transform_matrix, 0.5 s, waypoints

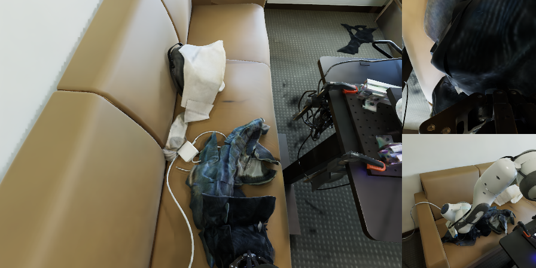R 426 369 126, 0 -49 -87, 100 7 -4, 0. Camera 568 312 789, 5 -44 -89, -100 -9 -1
matrix: -0.082 0.997 -0.001 0.426 0.870 0.071 -0.488 0.369 -0.486 -0.041 -0.873 0.126; gripper: 0.000

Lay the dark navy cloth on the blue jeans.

matrix: -0.084 0.996 -0.006 0.425 0.874 0.071 -0.481 0.369 -0.479 -0.046 -0.877 0.119; gripper: 0.049
